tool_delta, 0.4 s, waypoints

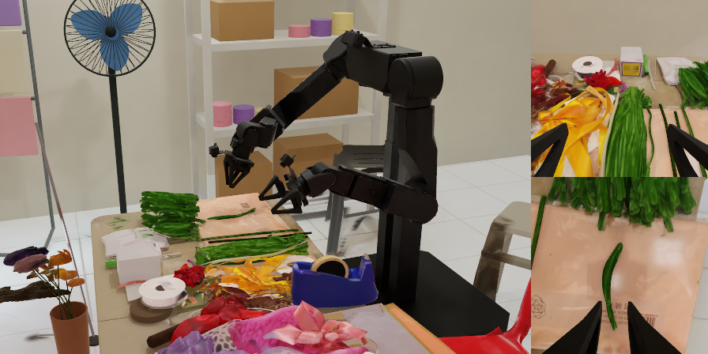R -110 700 1862, -32 94 -14, -41 -1 91, 25. L 9 645 1560, -88 36 -31, -33 1 94, 99. Camera 821, 0 34 94, 100 0 0

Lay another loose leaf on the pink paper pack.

R638504532497515508501 L499498500500500500500
